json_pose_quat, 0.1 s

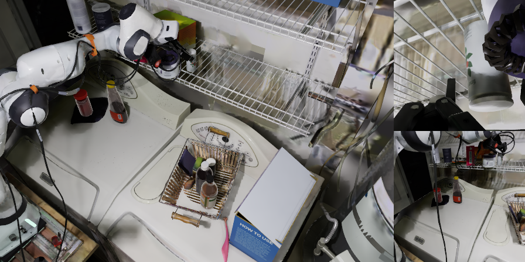R 818 -252 393, 58 -28 -77, 43 90 0, 63. Camera -51 -902 1210, 52 36 -77, 57 -82 0
{"arm": {"position": [0.818, -0.252, 0.393], "rotation": [0.333, 0.208, 0.917, -0.075], "gripper": 0.063}}

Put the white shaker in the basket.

{"arm": {"position": [0.832, -0.255, 0.397], "rotation": [0.348, 0.207, 0.911, -0.078], "gripper": 0.064}}
